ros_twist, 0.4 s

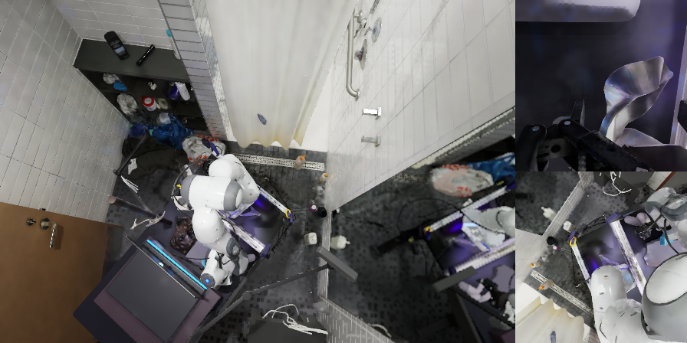R -277 -190 478, 41 -2 -91, 91 -3 41, 84. Camera -202 -278 2084, 21 17 -96, 63 -78 0

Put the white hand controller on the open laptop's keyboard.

twist: {linear: {x: -0.001, y: 0.000, z: 0.001}, angular: {x: -0.01, y: 0.00, z: 0.00}}
gripper: {position: 0.041}
